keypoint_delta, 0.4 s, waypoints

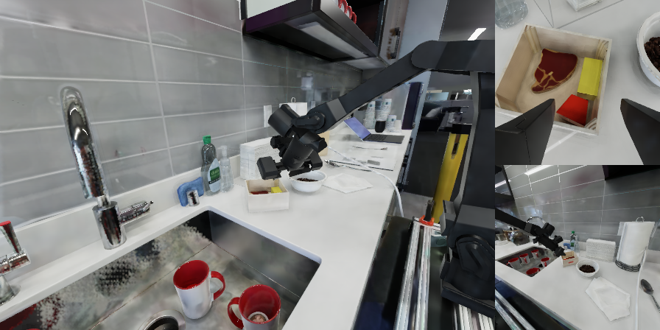R 103 234 582, -19 75 63, 95 -3 31, 54. Camera 349, -1 31 95, 100 4 0

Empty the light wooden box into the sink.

R518498512499490515511493507
